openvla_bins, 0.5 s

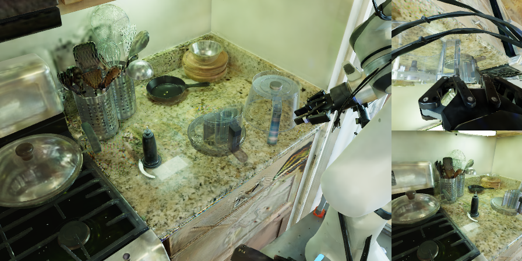R 317 -42 1044, -76 39 53, -22 60 -77, 42. Camera 797, 0 -75 -66

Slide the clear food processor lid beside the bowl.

112 88 96 135 133 62 237
